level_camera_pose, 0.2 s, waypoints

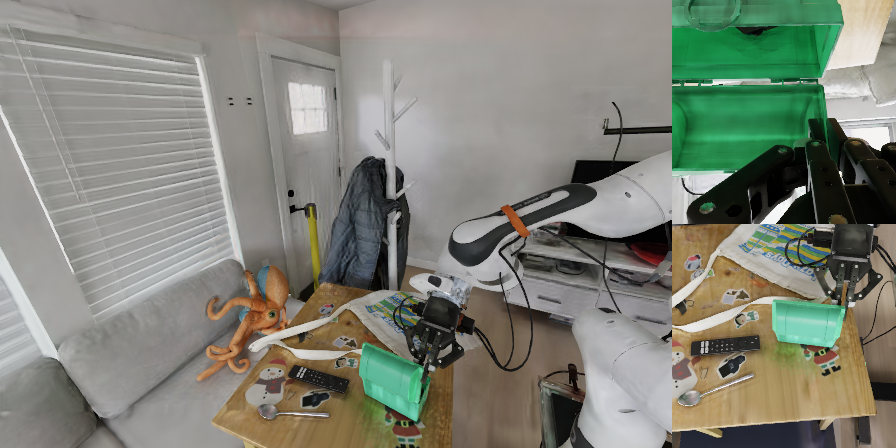R 145 496 416, -49 54 -68, 80 -3 -60, 9. Camera 615, -2 35 94, 100 6 0
R536624354451554432580497440009

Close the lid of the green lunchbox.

R537626356447532421583500444000
